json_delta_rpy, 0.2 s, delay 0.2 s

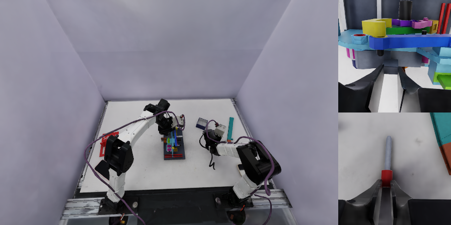R 361 -291 20, 65 -50 -57, -59 -81 3, 14. L 361 38 144, 0 -48 -88, -100 0 0, 22. Camera -55 41 878, 62 -2 -79, -4 -100 0

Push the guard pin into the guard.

{"right": {"position": {"x": -29.1, "y": 0.4, "z": 34.6}, "rotation": {"roll": 4.2, "pitch": 1.1, "yaw": 9.9}, "grip": 0.00}, "left": {"grip": 0.10}}
